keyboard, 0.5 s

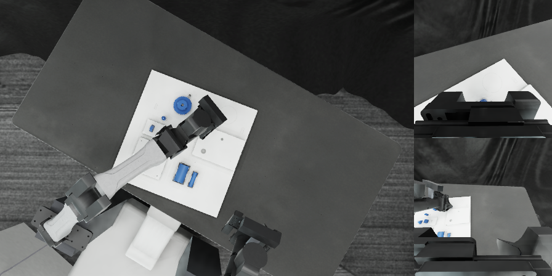R 118 967 -181, 34 67 66, 89 -1 -45, 74. L 6 1165 114, 55 71 44, 62 0 -78, 31. Camera 1194, 0 100 5, 100 0 0

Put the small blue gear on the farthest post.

L> d1 f2 x31
